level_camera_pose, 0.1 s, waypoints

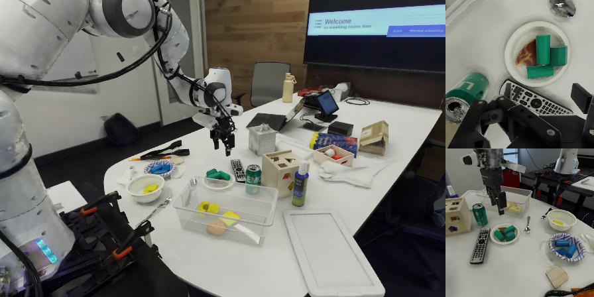R -13 475 933, 1 100 -1, -58 1 81, 80. Camera 631, -1 44 90, 100 2 0
R497619483501600499442501581080

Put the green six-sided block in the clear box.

R498629490500600500433500575080
